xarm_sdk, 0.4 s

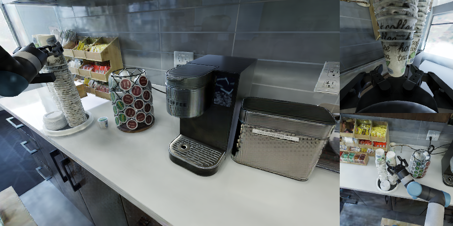R 452 259 396, 68 69 24, -71 70 0, 85. Camera 169 -544 457, 71 52 -48, 58 -81 -3
arm.set_servo_cartesian([451.9, 258.6, 396.1, -1.0, 75.9, 44.3])
arm.set_gripper_position(849)

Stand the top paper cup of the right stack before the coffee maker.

arm.set_servo_cartesian([465.7, 271.3, 401.3, -0.7, 75.9, 44.4])
